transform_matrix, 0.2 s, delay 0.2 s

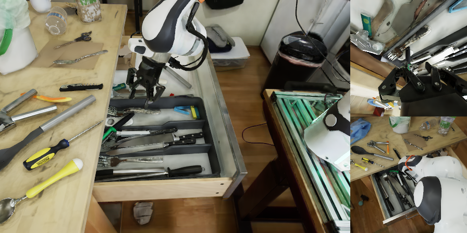R 603 -149 138, 34 30 -89, -83 55 -13, 58. Camera 501 367 666, -4 -65 -76, -100 -1 6
matrix: -0.455 -0.825 0.336 0.603 -0.780 0.551 0.298 -0.149 -0.431 -0.126 -0.894 0.138; gripper: 0.058

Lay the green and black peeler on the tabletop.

matrix: -0.389 -0.840 0.377 0.622 -0.805 0.509 0.303 -0.154 -0.447 -0.186 -0.875 0.115
